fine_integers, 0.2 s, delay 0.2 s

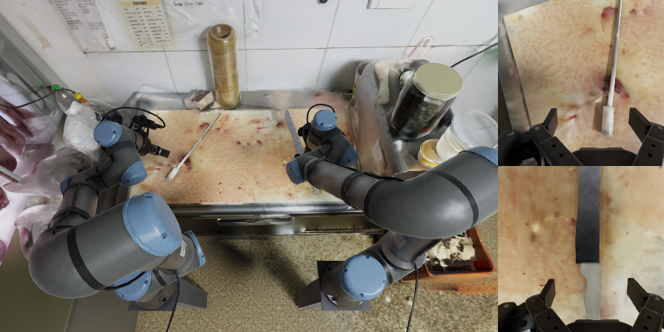R 445 -252 69, 0 0 -100, 22 -98 0, 88. L 475 354 157, 37 -13 -92, -34 -94 0, 88. Camera -108 -28 1092, 48 2 -88, 0 -100 -2
44545,-25156,6894,-31225,-3421,3,8760,47540,35378,15716,29664,-5212,6134,8760

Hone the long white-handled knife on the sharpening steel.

44530,-25152,6881,-31219,-3419,-9,8760,46090,30937,7631,29205,-6834,5701,8760
